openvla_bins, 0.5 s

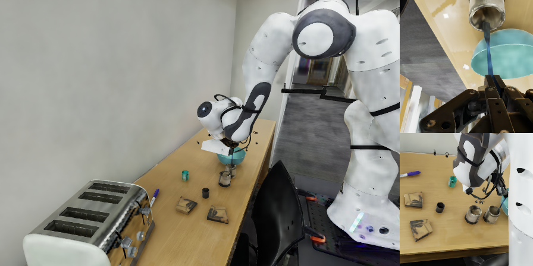R 160 71 1053, 42 47 77, -82 -18 55, 7. Camera 607, 2 -93 -37

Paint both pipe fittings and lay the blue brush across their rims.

128 108 122 130 142 128 1
